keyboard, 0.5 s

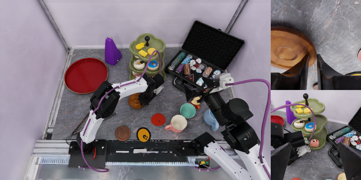R 225 576 359, -36 -4 93, 93 4 36, 87. L 19 927 422, 3 100 9, 69 4 -72, 13. Camera 954, -3 87 49, 100 3 0

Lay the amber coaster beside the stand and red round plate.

L> d1 f1 w1 x11
